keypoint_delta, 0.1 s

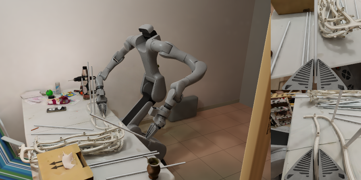R -281 922 1900, 18 71 -68, -96 0 -26, 15. L 81 840 1379, -52 84 -16, -29 0 96, 9. Base. Camera 941, 0 34 94, 100 0 0

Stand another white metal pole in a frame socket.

R500500500494500499506500502 L493497525477478485471478502 B500500500
